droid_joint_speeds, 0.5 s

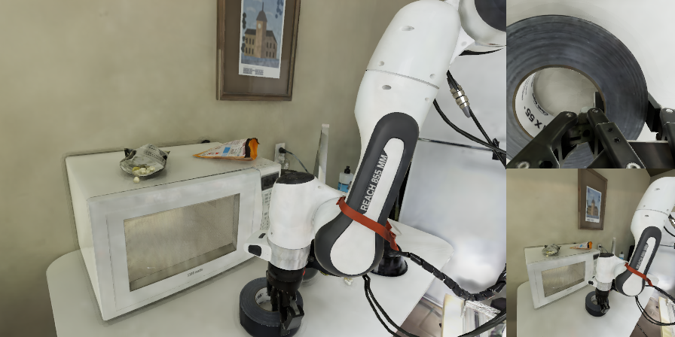R joints 5 19 9 -148 -16 167 -28, 416 131 36, 1 0 -100, -83 56 -1, 41. Camera 197 552 534, 57 -76 -29, -79 -61 5

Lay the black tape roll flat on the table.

[-0.01, 0.00, 0.02, 0.01, 0.01, -0.02, -0.02, 0.24]
